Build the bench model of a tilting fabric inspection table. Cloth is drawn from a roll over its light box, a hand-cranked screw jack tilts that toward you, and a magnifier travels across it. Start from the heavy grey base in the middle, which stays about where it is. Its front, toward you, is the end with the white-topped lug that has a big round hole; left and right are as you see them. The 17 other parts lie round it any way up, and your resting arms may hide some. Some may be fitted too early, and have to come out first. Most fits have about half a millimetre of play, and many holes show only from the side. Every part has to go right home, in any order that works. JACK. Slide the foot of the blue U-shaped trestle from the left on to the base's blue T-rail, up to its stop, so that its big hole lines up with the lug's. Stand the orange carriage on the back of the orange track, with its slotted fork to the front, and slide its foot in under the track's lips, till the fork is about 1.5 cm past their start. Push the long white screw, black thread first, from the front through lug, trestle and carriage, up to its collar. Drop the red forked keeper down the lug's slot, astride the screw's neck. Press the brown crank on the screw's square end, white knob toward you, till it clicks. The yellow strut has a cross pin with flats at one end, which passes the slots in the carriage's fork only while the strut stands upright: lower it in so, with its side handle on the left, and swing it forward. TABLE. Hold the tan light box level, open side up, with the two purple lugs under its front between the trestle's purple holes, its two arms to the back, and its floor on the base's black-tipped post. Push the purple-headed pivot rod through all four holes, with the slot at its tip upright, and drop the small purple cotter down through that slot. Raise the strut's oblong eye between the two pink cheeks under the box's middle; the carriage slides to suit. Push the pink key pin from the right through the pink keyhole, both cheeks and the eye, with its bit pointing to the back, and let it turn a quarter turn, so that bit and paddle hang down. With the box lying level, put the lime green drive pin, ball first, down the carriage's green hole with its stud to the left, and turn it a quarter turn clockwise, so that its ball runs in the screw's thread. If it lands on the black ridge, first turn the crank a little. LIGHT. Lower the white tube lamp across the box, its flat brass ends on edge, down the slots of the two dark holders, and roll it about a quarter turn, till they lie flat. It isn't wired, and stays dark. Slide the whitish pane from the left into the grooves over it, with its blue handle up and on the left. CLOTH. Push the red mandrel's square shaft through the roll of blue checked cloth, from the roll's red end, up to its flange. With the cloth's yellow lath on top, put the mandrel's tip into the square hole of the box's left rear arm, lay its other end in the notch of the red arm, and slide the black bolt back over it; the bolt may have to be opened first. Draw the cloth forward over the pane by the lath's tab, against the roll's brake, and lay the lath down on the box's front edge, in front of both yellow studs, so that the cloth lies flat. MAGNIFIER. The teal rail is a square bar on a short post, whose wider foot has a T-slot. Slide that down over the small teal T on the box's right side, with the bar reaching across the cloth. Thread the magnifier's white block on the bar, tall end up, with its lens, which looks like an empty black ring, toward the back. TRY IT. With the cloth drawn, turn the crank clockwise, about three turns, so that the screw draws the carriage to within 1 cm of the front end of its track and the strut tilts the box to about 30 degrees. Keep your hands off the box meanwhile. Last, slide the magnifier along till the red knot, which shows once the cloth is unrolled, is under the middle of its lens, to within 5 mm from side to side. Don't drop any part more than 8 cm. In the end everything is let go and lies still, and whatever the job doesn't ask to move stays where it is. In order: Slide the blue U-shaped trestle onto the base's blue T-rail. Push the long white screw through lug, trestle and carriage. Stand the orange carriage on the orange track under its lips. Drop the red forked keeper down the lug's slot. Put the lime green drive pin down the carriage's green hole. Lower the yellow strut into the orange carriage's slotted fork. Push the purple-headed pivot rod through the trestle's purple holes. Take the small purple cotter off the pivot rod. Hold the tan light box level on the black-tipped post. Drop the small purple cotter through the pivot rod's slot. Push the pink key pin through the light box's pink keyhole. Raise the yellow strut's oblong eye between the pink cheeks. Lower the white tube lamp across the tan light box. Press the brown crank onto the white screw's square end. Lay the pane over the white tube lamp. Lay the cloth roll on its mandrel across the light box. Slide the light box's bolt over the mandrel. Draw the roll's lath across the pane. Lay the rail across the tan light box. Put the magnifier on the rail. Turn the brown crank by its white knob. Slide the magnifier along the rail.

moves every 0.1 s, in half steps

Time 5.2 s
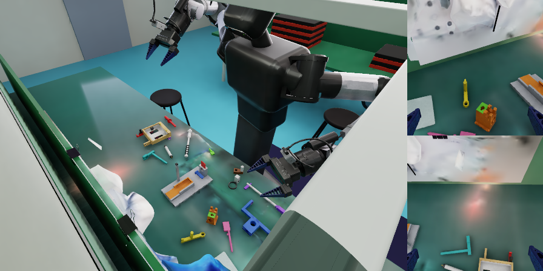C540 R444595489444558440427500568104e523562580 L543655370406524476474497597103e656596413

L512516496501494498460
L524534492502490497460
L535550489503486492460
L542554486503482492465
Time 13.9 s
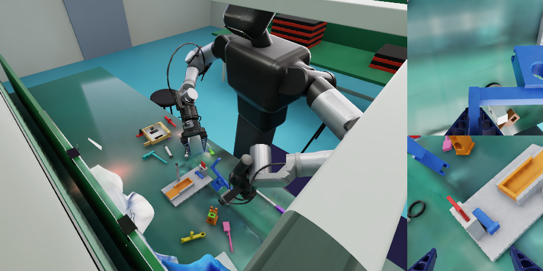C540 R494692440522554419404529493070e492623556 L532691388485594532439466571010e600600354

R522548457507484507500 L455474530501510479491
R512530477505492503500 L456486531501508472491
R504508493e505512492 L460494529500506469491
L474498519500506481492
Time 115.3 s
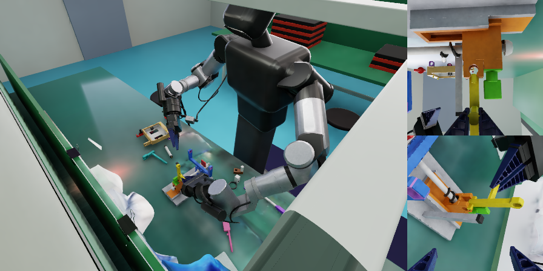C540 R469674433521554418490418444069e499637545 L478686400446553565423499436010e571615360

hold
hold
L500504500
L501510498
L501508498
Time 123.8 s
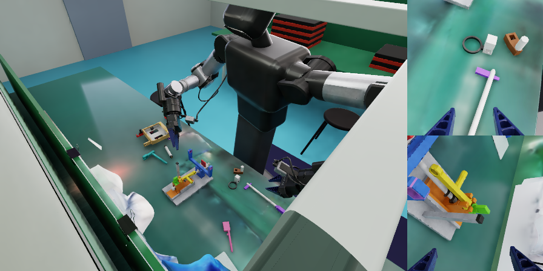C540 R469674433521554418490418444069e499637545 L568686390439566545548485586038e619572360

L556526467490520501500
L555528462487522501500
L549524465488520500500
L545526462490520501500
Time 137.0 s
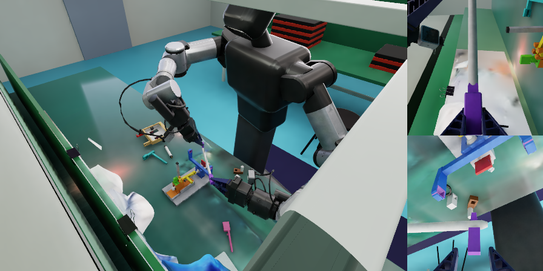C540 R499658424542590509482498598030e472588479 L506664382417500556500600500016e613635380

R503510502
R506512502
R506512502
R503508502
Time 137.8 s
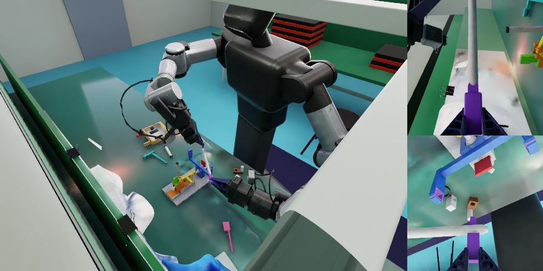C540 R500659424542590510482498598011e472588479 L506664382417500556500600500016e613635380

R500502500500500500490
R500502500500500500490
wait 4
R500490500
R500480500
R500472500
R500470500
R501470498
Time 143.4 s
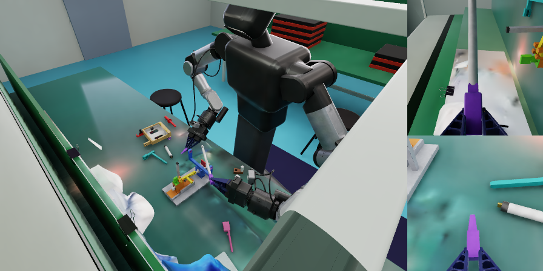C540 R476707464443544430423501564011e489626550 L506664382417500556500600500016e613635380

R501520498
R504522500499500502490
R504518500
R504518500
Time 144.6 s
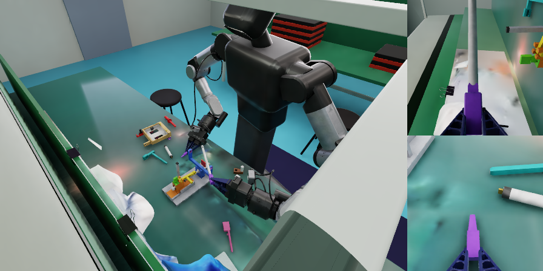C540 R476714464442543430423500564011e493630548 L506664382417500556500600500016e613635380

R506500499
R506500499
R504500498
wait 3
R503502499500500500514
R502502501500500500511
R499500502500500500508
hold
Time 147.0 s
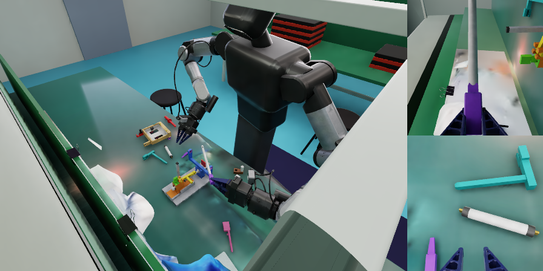C540 R464701471448563442427502568021e482609556 L506664382417500556500600500016e613635380

R437472517518506483500
R445472512516504486500
R444472514517504487500
R443476523522506483500
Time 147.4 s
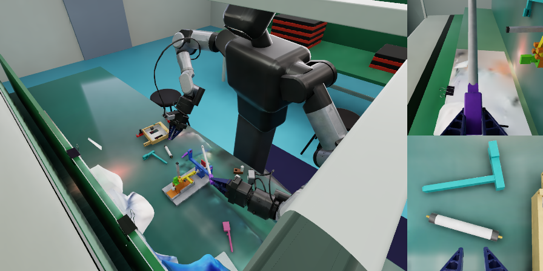C540 R453697476455577455430501571021e475595554 L506664382417500556500600500016e613635380

R447474516516506489500
R448478522516506489500e489462491
R446486537522508483500e490460489
R449482524514508490500
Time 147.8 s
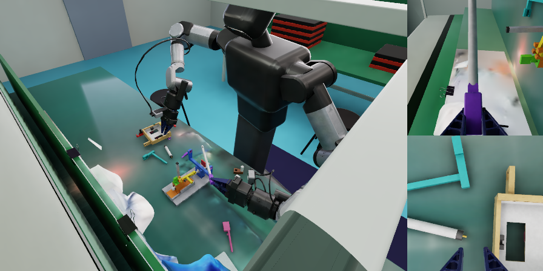C540 R443693482462587469433498574021e472585551 L506664382417500556500600500016e613635380

R453486529514508490500
R454494547519510481500
R450490537516510486500
R450492537516508486500
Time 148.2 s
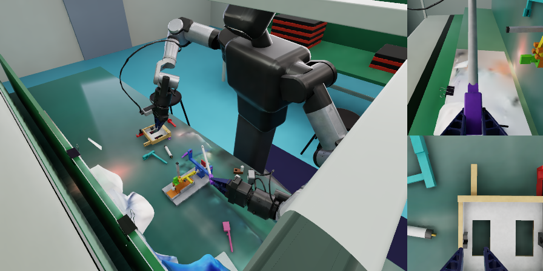C540 R435692490472594482437497578021e470581547 L506664382417500556500600500016e613635380

R454498547517508480500
R452496543514508485500e491512485
R454498542513506483500e490522479
R459500538513504480500
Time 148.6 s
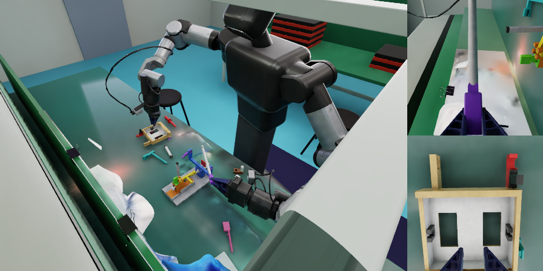C540 R426692499486599493439497579021e468583542 L506664382417500556500600500016e613635380

R456498536512506484500
R472498522508504491500
R480508513504502493500
R486516510504500493500
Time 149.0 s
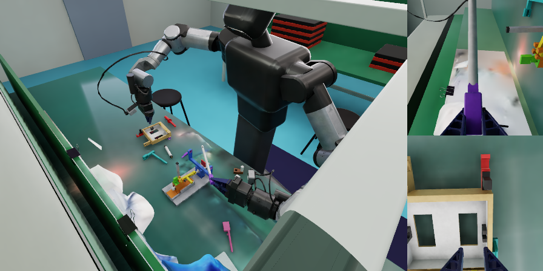C540 R421692504493600499440497580021e466587537 L506664382417500556500600500016e613635380

R488518511504502493500
R492514512503500495500
R494512510502500497500
R496510507503500495500
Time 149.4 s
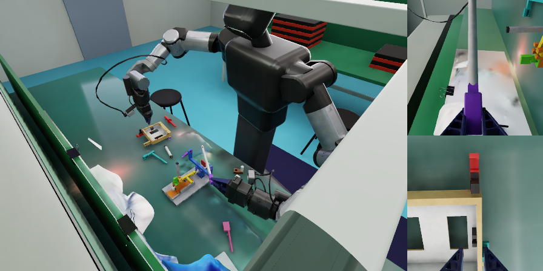C540 R419695506497600502439496579021e465590533 L506664382417500556500600500016e613635380

R496510502
R496508502500502496500
R497508505
R497508505501500498500
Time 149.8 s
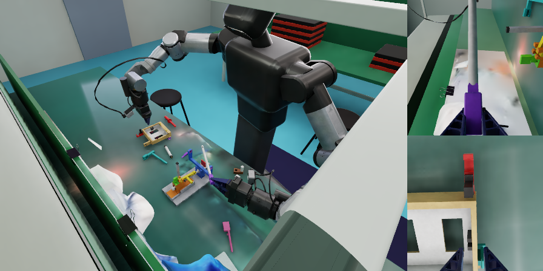C540 R418696507499600503440497580021e464592530 L506664382417500556500600500016e613635380

R501506503
R503504499
hold
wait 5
R500518500
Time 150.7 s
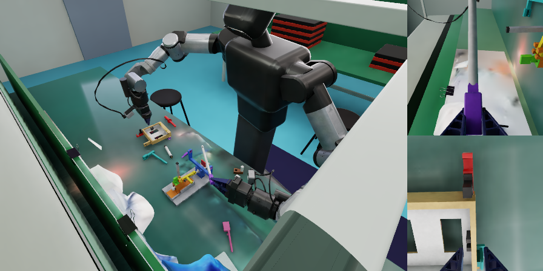C540 R418697508499600503439497579021e464593530 L506664382417500556500600500016e613635380

R500532500
R502534501
R499518502
R499514502
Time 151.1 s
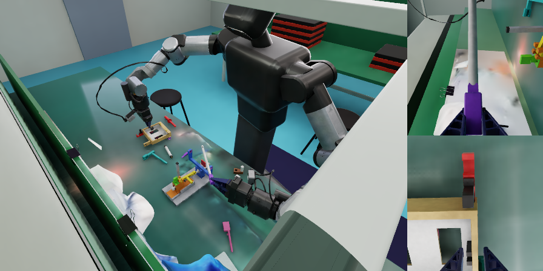C540 R418703508499600503439497579021e464597528 L506664382417500556500600500016e613635380

R497516501
R500516500
R498512499
R498510499
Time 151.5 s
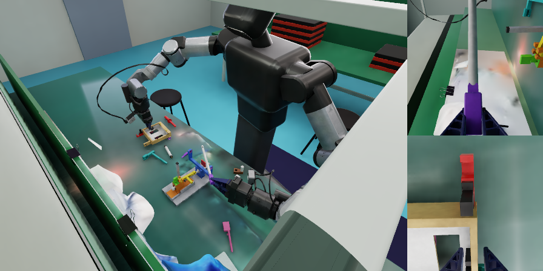C540 R418706508499600503439497579021e465599526 L506664382417500556500600500016e613635380

R498510499
R499510502
R500512500
R498508499
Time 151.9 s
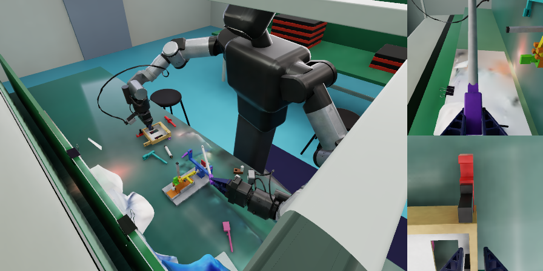C540 R418708508499600503439497579021e465601525 L506664382417500556500600500016e613635380

R498502499500500500479
R497500501500502500479
R498500499500500500491
R499500497500500500495
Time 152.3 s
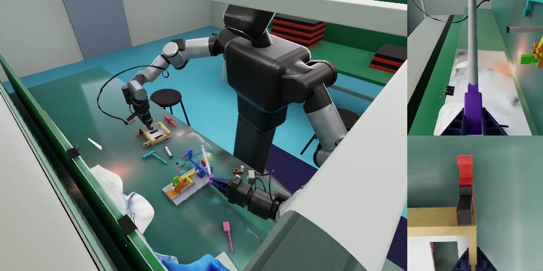C540 R418708508499600503440497580006e465601525 L506664382417500556500600500016e613635380

R501500498500500500495
R500500500500500500495
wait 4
R500476500 L519504493500494500490
R500454500 L537506486501486498490
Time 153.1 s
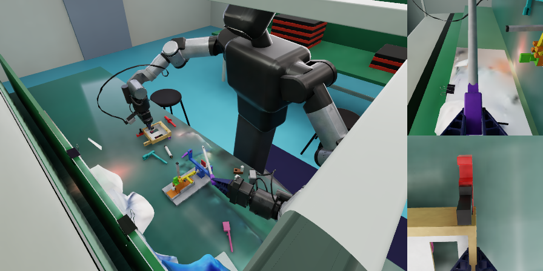C540 R418705508500600503440497580006e465599526 L509665381416500554500600500016e616635382

R506442487498498499495 L554514478501478498490
R521442471 L562516478500476500490
R520448468498498499495 L556518479501478498490
R527462461498496496495 L553520479500478500490
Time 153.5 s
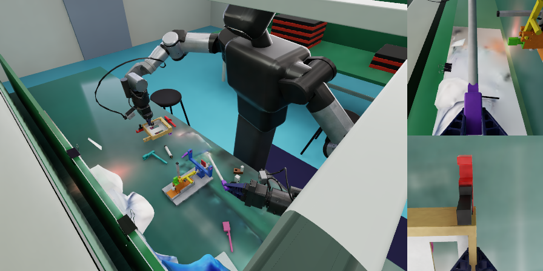C540 R422695502501600501440500580006e464591530 L520668377408500540500600500016e626634390

R534470453498498496495 L555524480500476500490
R537472445497498498495 L558528483503476499490
R521482471e500498507 L534516488502486501490
R521482471498496499495e501502506 L534520491500486500490
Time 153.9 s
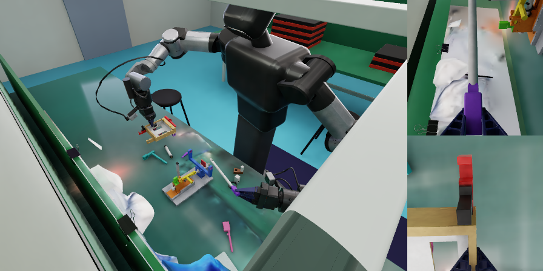C540 R428690493503600500439502579006e464588530 L529673374404500527500600500016e631634399

R533478459498498496495 L547526490500480500490
R538472444 L560538491503476499490
R521482466 L535522494502486501490
R521482466497496501495 L521524501501490498490
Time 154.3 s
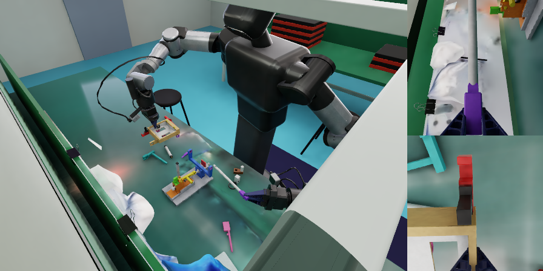C540 R434686484505600498438504578006e463587529 L538678373401499515499600501016e633635407

R530478457498496499495 L517530506498486499490
R537470445498494499495 L521542511499482497490
R520482468 L513526506501490498490
R520484468e499506494 L506508502
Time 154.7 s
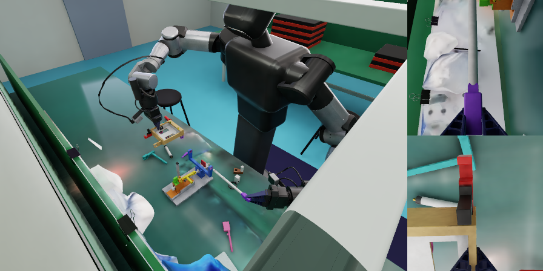C540 R440682476505600498437505577006e463586526 L541684374400500507500600500016e633636412

R530478457500498500495e499506487
R541474439496494500495
R520482468 Le495506511
R520484468 Le494508513
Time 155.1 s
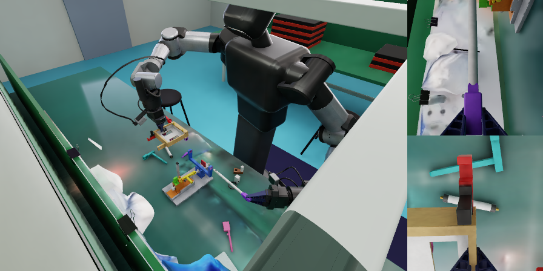C540 R446678468506600496435506576006e462586523 L541684375400501507501600501016e633637413

R529480454 L498498496
R537476438
R519486467
R519488467e500510481
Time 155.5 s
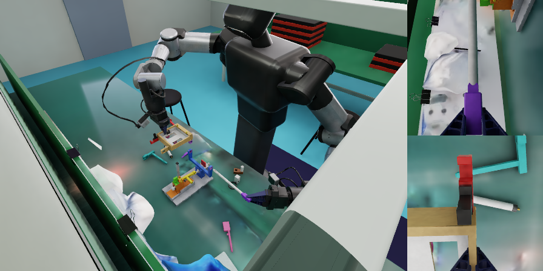C540 R452675459505600497435506576006e462586517 L541684374400500507500600500016e632637413

R527486453e499514468
R538482436496498500495
R517488466
R518490464
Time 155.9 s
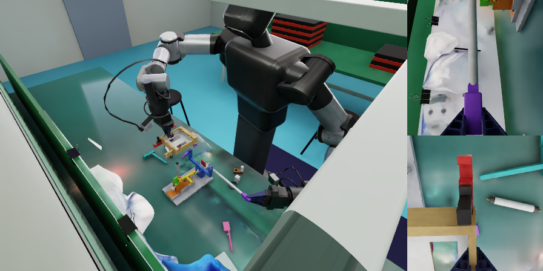C540 R458672449506600495435507576006e462587511 L541684374400500507500600500016e632637413

R527490451
R536486440
R517490466
R520492465
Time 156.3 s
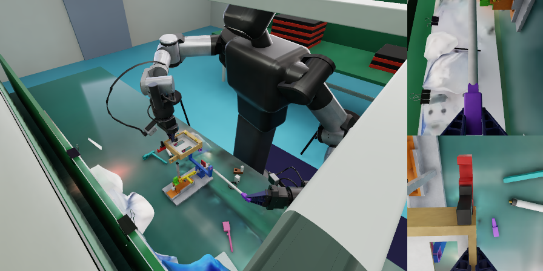C540 R464670440506600495435507575006e463588502 L541684374400500507500600500016e632638413

R526490455501500503495
R531490451e511512453
R517492466e510514466 Le496504510
R515504472500498500495 Le496504510
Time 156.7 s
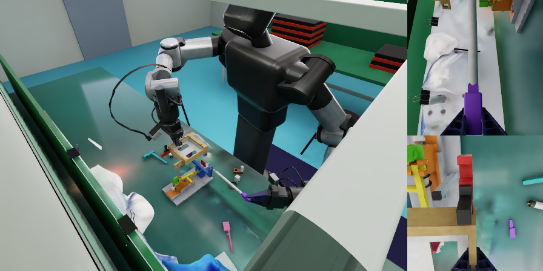C540 R470669431505600495434507575006e465589495 L541684374400500507500600501016e632638414

R512510477
R510510480
R505510484
R505508489
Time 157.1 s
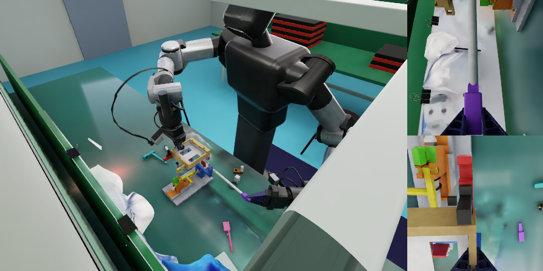C540 R472671427505600495433507574006e466591491 L541684374400500507500600500016e631638414

R504506490
R501504491
R501504491
R501504491
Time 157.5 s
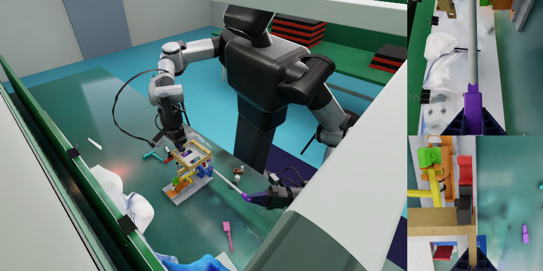C540 R473672425505600496433507574006e467591489 L541684374400500507500600500016e631638414

R503504492
R500502496501500503495
R499502497
hold
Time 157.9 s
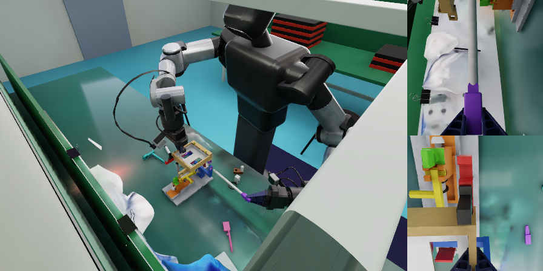C540 R474673424504600496433506574006e468592488 L541684374400500507500600500016e631638414

hold
R496498500
R496498500
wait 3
R499506502
